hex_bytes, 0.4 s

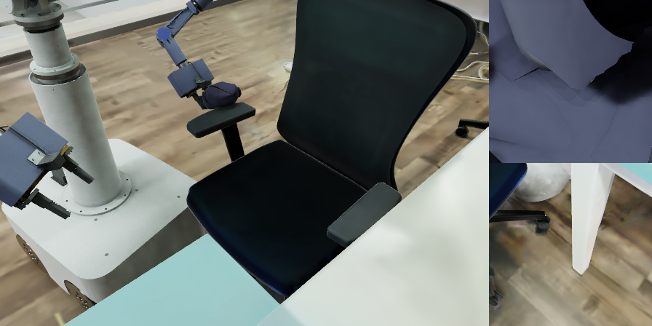R -300 481 488, 70 71 -11, -15 -1 -99, 81. L -130 720 1199, 54 71 -46, -66 1 -75, 43. Camera 1353, 0 64 77, 100 0 0

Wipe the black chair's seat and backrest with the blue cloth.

80080080080080080000883079284F800800800A31
